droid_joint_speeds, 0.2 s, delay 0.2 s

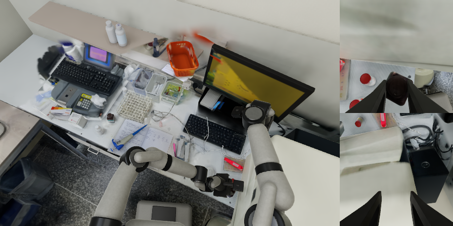R joints -126 41 -114 -67 23 33 -90, 409 -383 406, -10 -33 -94, 88 -46 6, 36. L joints -84 -13 -98 -91 79 13 -2, 211 -326 144, -13 -72 -68, -98 18 0, 26. Camera 68 -35 1128, 48 3 -88, 8 -100 1

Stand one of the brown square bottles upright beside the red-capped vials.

[0.00, 0.00, 0.00, 0.00, 0.00, 0.00, 0.00, 0.60, -0.01, 0.00, -0.01, 0.01, 0.01, -0.01, 0.00, 1.00]
